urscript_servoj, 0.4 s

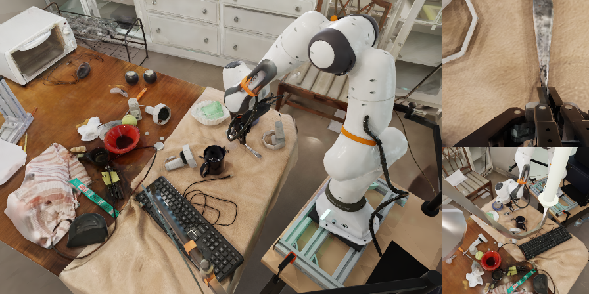R joints -23 20 19 -133 -5 136 2, 445 -8 35, -27 9 -96, 5 100 8, 6. Camera -86 720 1139, 41 -46 -79, -75 -67 0
servoj([-0.3994, 0.3555, 0.3312, -2.3188, -0.0830, 2.3813, 0.0348])
rq_move(236)

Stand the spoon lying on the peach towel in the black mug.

servoj([-0.5090, 0.1068, 0.4758, -2.4940, 0.2160, 2.4752, -0.4818])
rq_move(255)
